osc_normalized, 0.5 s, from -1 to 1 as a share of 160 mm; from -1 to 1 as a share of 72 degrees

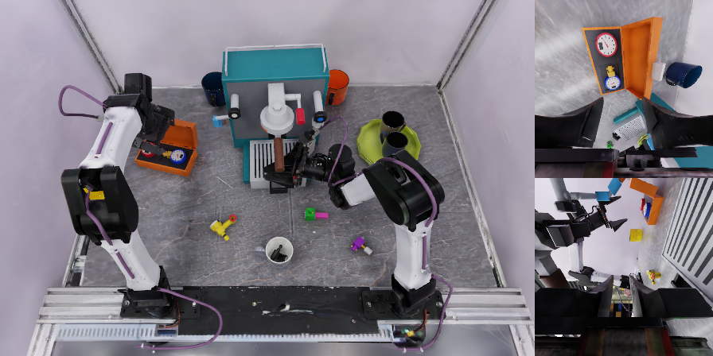R 316 30 140, 24 97 0, -1 0 -100, 32. L 428 325 144, 39 18 -90, 89 -30 33, 74. Camera -162 11 952, 49 3 -87, 1 -100 -2

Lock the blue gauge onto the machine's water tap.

[0.000, 0.000, 0.000, 0.000, 0.000, 0.000, 0.23, 0.045, -0.055, -0.145, -0.194, 0.141, 0.420, -0.76]
